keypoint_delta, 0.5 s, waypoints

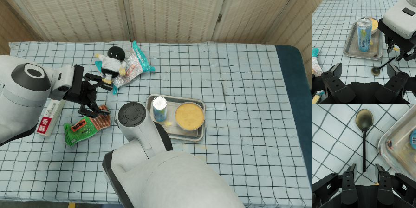R -65 811 172, 1 100 1, 81 -1 59, 36. L -178 688 293, 75 67 -1, 0 0 -100, 85. Camera 860, -2 93 37, 100 2 0

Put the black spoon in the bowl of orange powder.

R495526504495498495502500501 L500501501500500495500500504
